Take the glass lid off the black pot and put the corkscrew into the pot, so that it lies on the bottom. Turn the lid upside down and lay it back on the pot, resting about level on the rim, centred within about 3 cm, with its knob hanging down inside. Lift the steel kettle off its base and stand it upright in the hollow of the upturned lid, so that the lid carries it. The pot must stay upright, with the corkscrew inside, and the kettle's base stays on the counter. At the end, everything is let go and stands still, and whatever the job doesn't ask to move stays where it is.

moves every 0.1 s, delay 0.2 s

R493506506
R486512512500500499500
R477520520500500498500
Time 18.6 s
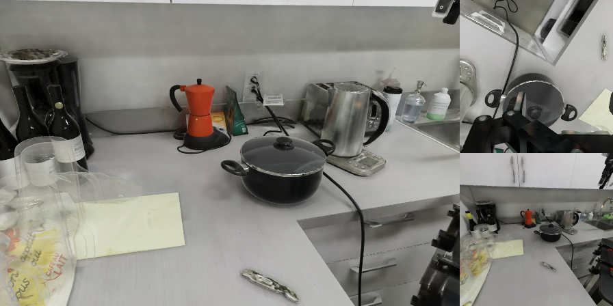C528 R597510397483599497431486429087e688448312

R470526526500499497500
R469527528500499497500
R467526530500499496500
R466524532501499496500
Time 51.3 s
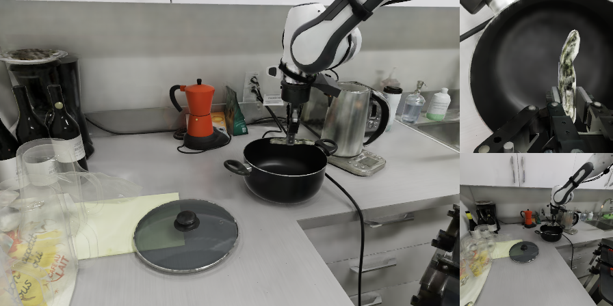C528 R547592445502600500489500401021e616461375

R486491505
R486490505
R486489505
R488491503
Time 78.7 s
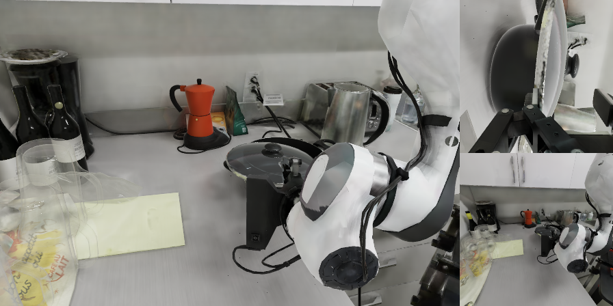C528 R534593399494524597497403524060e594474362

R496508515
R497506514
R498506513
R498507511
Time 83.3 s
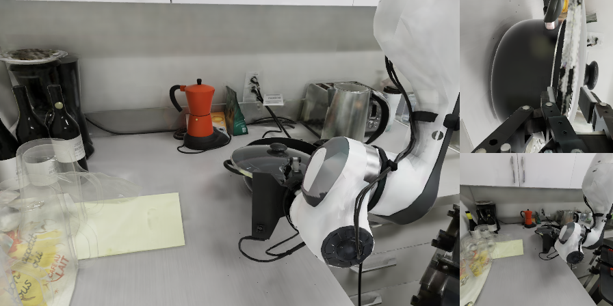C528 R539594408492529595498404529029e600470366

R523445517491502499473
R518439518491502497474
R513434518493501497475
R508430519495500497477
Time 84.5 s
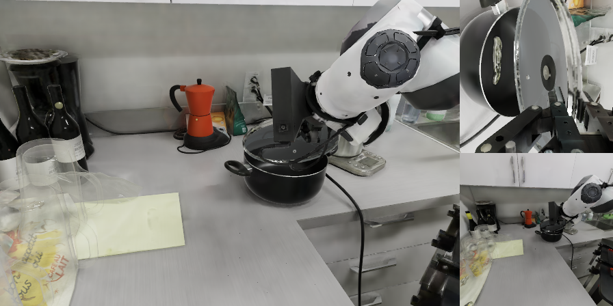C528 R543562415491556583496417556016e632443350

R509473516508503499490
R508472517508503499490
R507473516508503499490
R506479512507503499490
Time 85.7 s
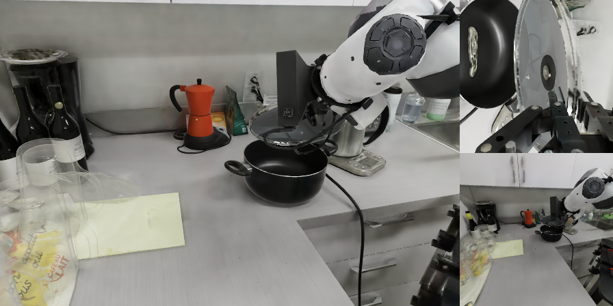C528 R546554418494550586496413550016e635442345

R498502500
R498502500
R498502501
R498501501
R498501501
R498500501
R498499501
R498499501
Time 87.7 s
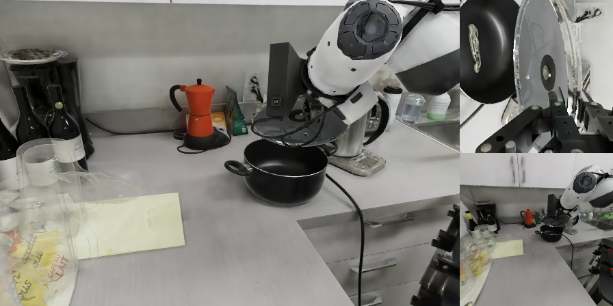C528 R546552419508554584509416554016e633443347

R492491503490524502490
R491491503490524502490
R491491503490524502490
R490491503490524502490
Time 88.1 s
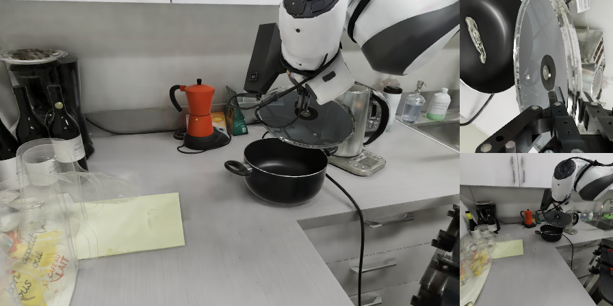C528 R546548420526561574527421555016e629445352

R490491503490524502490
R489492504490524504490
R489492505490525505490
R489492506491525508490
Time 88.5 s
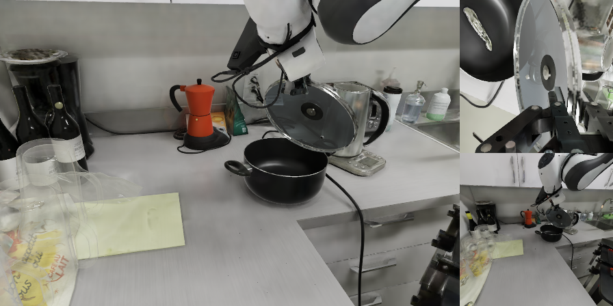C528 R546544420542568560542427554016e624448357

R489492507491526509490
R489493507492526510490
R490492507492525511490
R490493508493525512490
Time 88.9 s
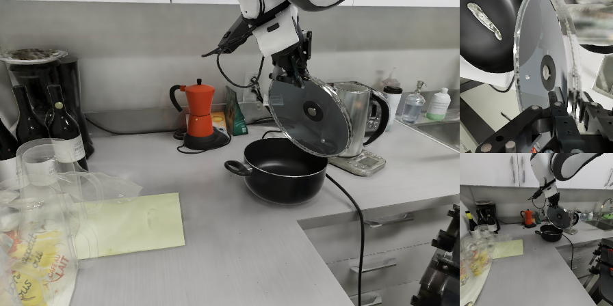C528 R544542420549576542560435548016e620452363

R491493508493525513490
R491493508493526514490
R492494508494526515490
R492494509495525515490
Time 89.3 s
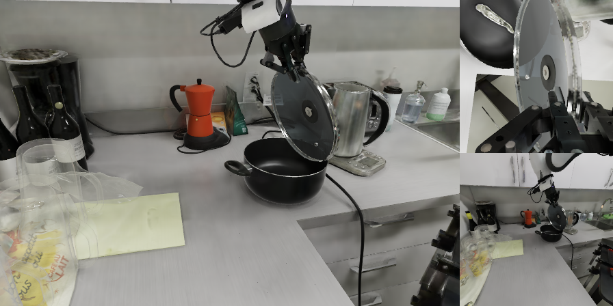C528 R542539421547585524577447536016e619454367

R492495509496525515490
R490497509497525517490
R489498509498525518490
R490499510500525519490e516489495
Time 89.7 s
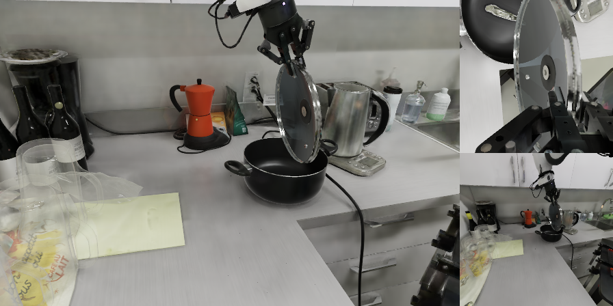C528 R540538422540591509589459519016e621455369

R493497509501524519490e519485490
R496497508503524518490
R500498506504524518490
R502500505505525518490
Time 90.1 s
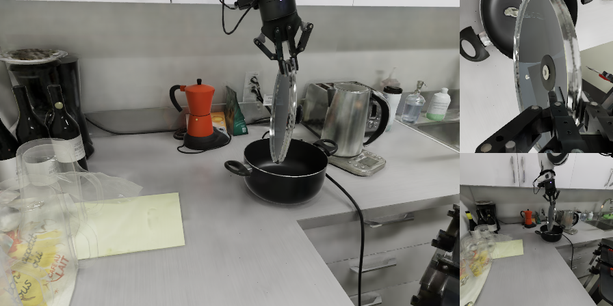C528 R536539424525597499597475498016e624453370

R504502505506525518490
R506503505507525518490
R507504505508525518490
R508506505509525518490
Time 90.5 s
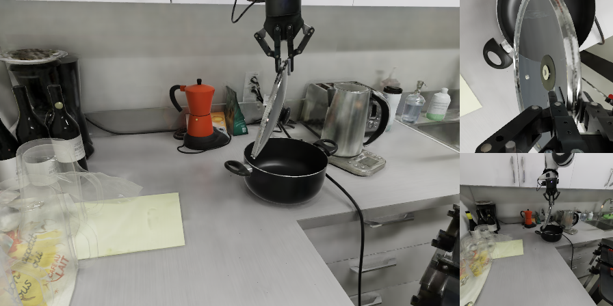C528 R534540425508600497597492476016e629449366

R509507505510525518490
R509508505511525518490
R510509505512525517490
R511510505513525517490
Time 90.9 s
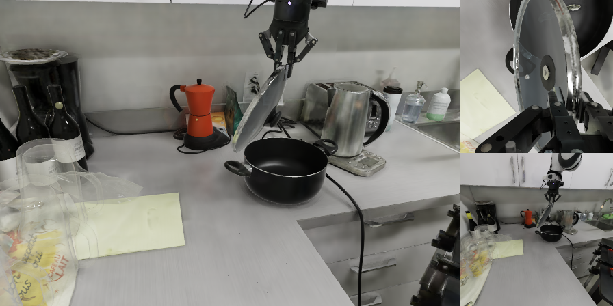C528 R532543426492600504589509456016e634445360

R511510506514525517490
R512511506515524517490
R512511507516524516490
R512512506517523515490
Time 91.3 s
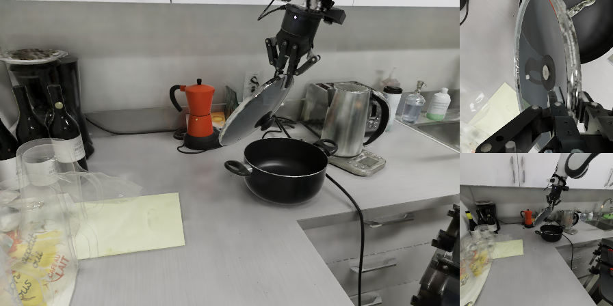C528 R532548426479596517575527439016e637443355

R511512505518523515490
R508510503516519514490
R505507501513515513490
R502506499511514513490
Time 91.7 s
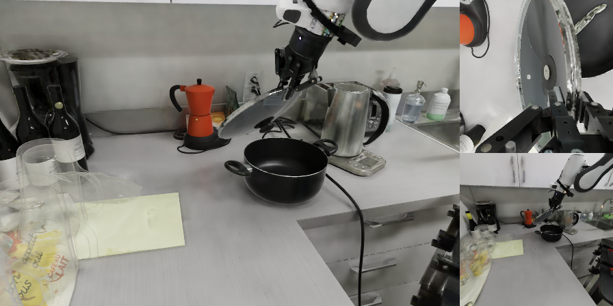C528 R535554428476590537557544431016e638442353

R499504498508511512490
R498508497509511511490
R497507497507508510490
R498512497510511510490
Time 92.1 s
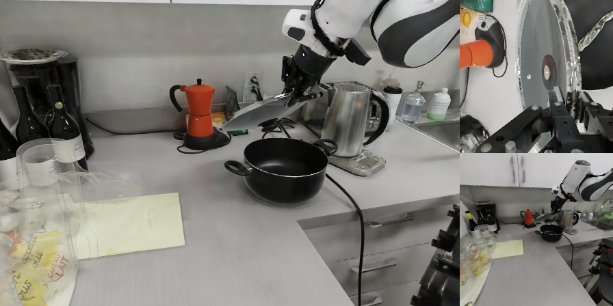C528 R537557429476583551544556430016e637443354

R499517499513514510490
R499520499516517511490
R497523499517518511490
R496525498517518510490
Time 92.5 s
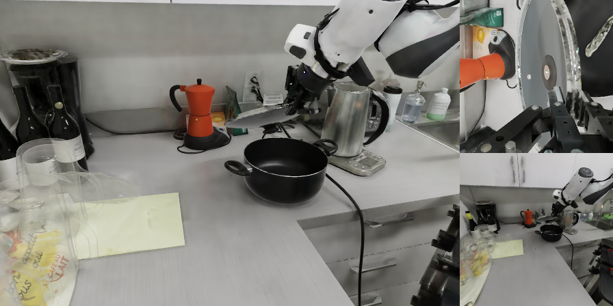C528 R539563428478574564530568433016e634444356

R497527497518517509490
R497529496519517508490
R497531497519516506490
R497530498518514505490
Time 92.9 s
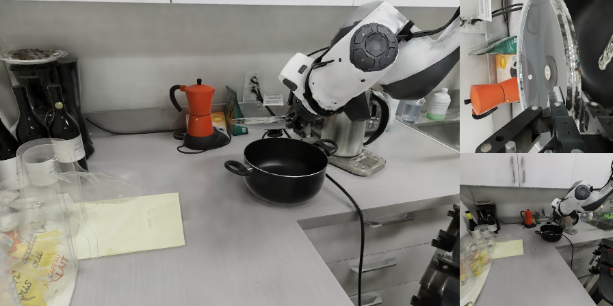C528 R541571428489558580513581443016e626448359

R495525499514510504490
R495522500511508504490
R495517502510507503490
R496514502509506503490e474521505
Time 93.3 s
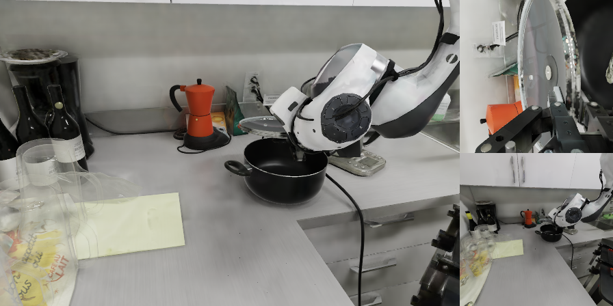C528 R542579426501545589503589455016e616455363

R497512502509505502490e476519503
R498510501507504502490
R500509500506504501490
R502509500506505501490
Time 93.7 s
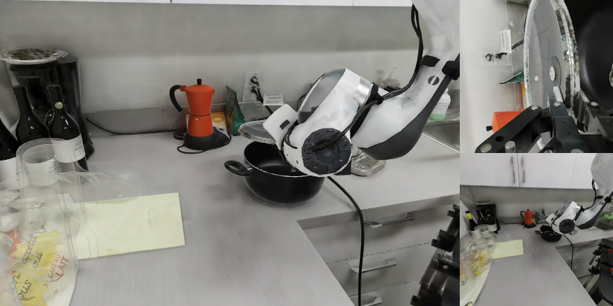C528 R541583427505537593499593463017e609461365

R503509500506506501490
R503508500505505501490
R502507499503503501490
R502504500
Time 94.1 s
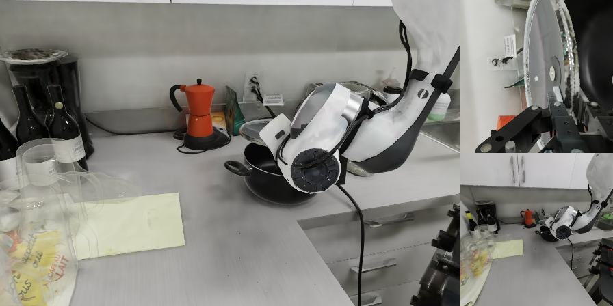C528 R542585427509533594497595467017e605464366

R503501500
R504499500
R504499500
R504499499
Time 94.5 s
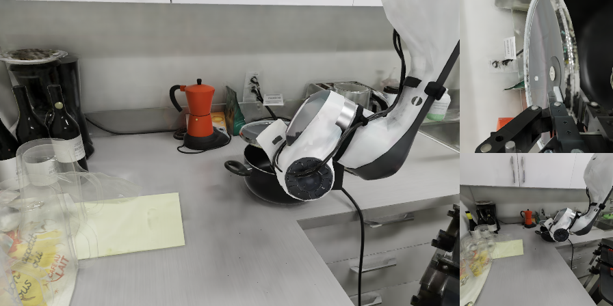C528 R541586427510532594497595468017e603466366

R503500499
R503500499
R502500499
R502500499
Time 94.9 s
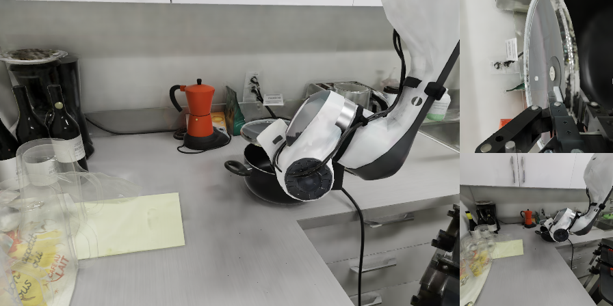C528 R542586427511531594496595469017e603466366

R502500499
hold
hold
hold
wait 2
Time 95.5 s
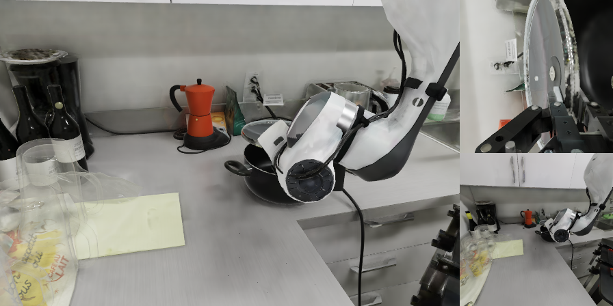C528 R542586427511531594496595469017e603466366

R502505497499500499490
R504510494498500498490
R505513493498500498490
R504516494498500498490
R502517495
R501516497
R500515498
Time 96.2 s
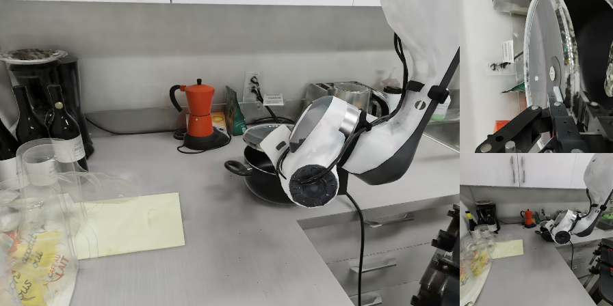C528 R544589425511532594498595468017e602467366

R498511500499500500490
R497510501
R496510502
R495510502
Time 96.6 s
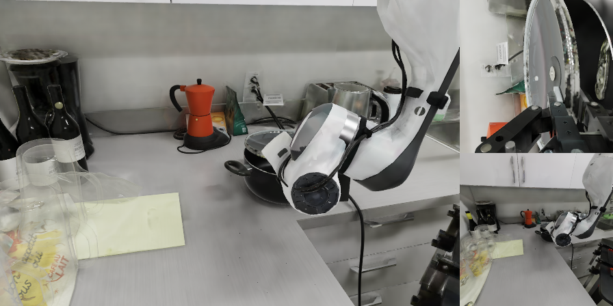C528 R545592424511533594499594467017e601469366

R494509502
R494507503
R493506503
R493504503
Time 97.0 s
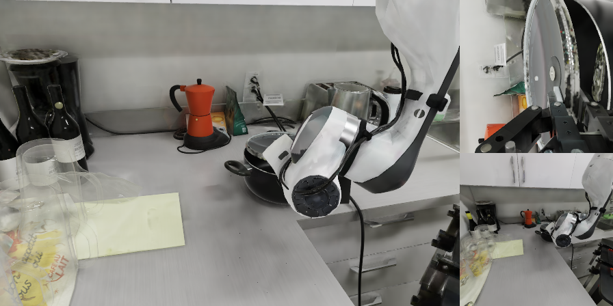C528 R546594424512534593499594466017e601469367

R493504503
R494503502
R496502502
R498501501
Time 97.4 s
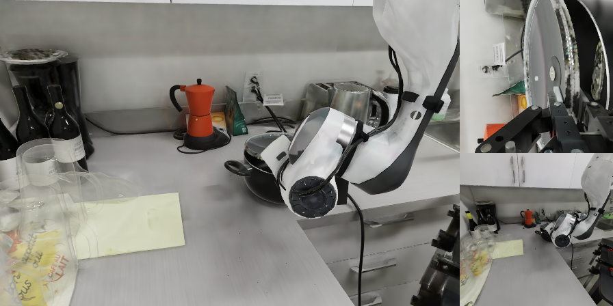C528 R544595424512534593498594466017e600470367

hold
hold
hold
R501499500500500499514
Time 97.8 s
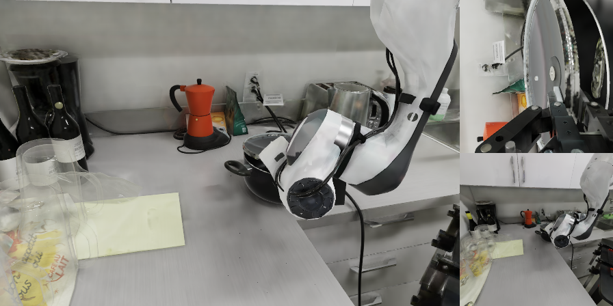C528 R544595424511533594498594467017e600471367

R501498500
R501495502494500500513
R501495502487500501505
R502496503479500502505
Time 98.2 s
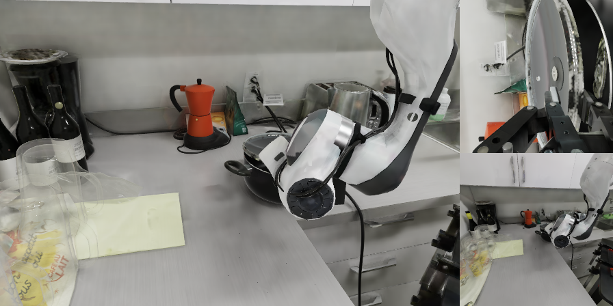C528 R543594425511532594498595468031e601470368

R505496504474500502506
R509492495479501501505
R510488485486501500500
R509488473491500499500
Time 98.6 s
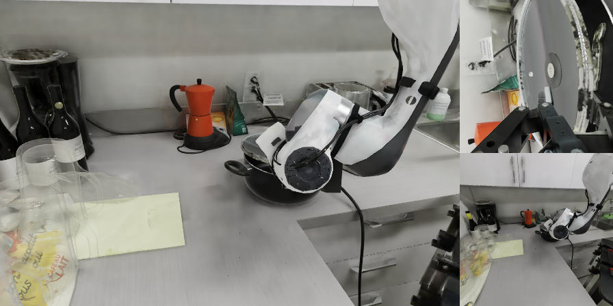C528 R541593428509547588496588453036e605466369

R507489465493500499500
R506489461493500499500
R506485462494500499500
R506483464495500499500
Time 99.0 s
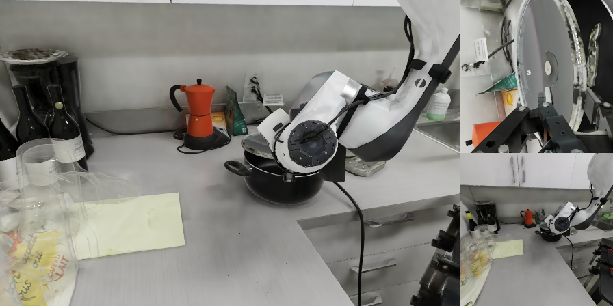C528 R541589422509551586495586450036e609461367

R507482466496500498500
R510490473496501498500
R511497481496501498500
R512503487495501498500
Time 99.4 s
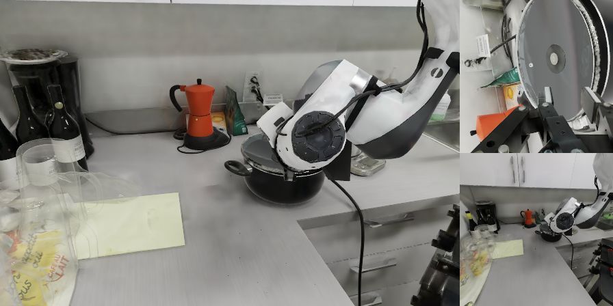C528 R539583415508551586495586450036e611458363

R512506490495501498500
R511507491495501498500
R511507491495501498500
R508506492495501498500
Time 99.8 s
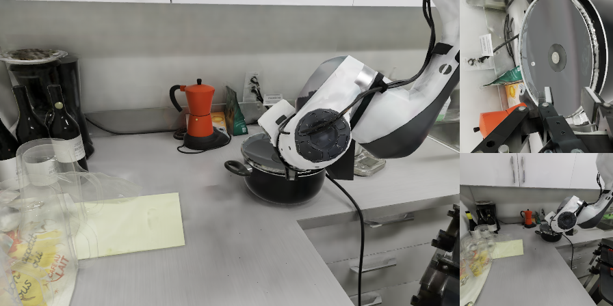C528 R540582413509551586495586450036e611457362

R505504494496500499500
R502502497497500500500
hold
hold
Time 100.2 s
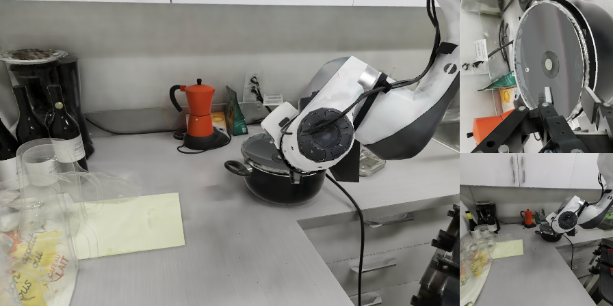C528 R542584411510553584497585447036e612456361

hold
hold
hold
hold
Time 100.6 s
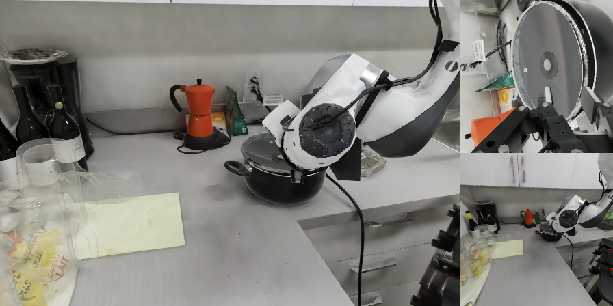C528 R542584411510554584496584446036e613455361

R499493498496500501500
R499485497493500502500
R499469495487500503504
R500456494483500505500
R504450502479500506507
R509448509478500506500
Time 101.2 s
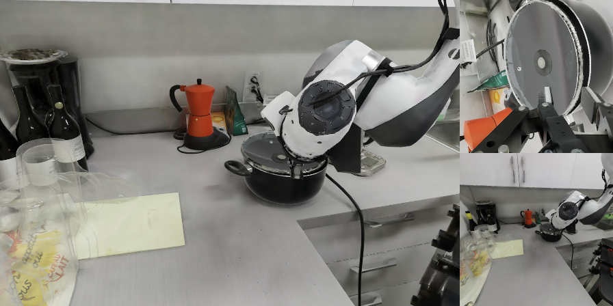C528 R541580409509565576494576436040e619452359

R516458523478499506506
R520470533479499506500
R518483529484499505500
R519490532484500504500
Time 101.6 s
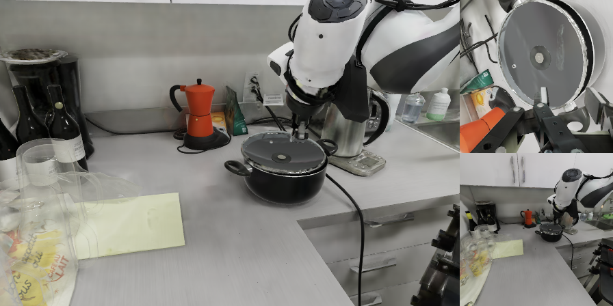C528 R543566414505582557489558419046e631444353

R519493532483500503500
R517494529484500503500
R519492533484500503508
R521491535484500502508
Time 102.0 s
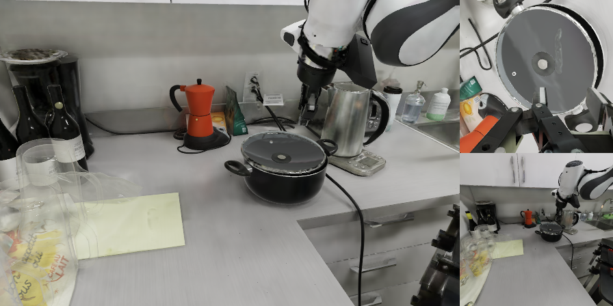C528 R549562424501591542486542410046e637442352

R521491535483500502507
R523491537484500501500
R527493536484500500500
R529494534483500499500
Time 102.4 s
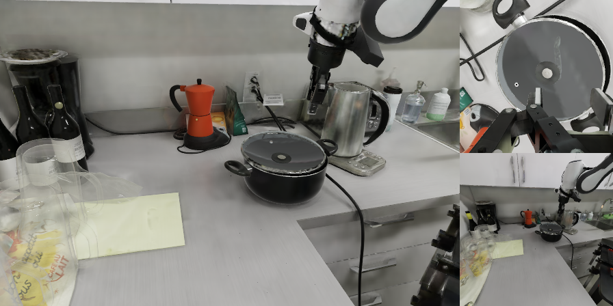C528 R556559434498596527484526405055e640442353

R519497524487500499500
R520499524488500499509
R522501524489500498509
R528501527488500498507
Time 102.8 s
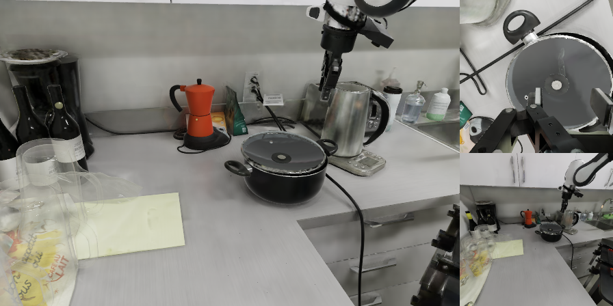C528 R565556443497599515484515402057e642442356

R521502523490500499500
R523503524492500499504
R526503523494501499500
R532503525494501499500
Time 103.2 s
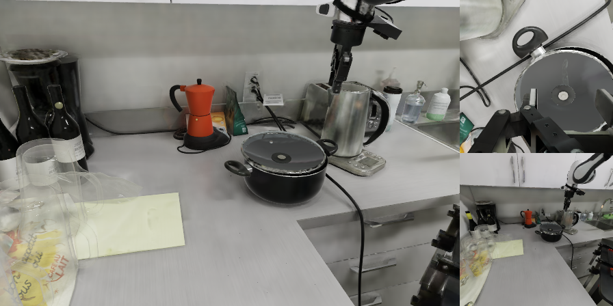C528 R573555450497600509483508402064e643442358

R525503520495501500500
R528503520496501501500
R530504520497500502500
R535505522498500503500
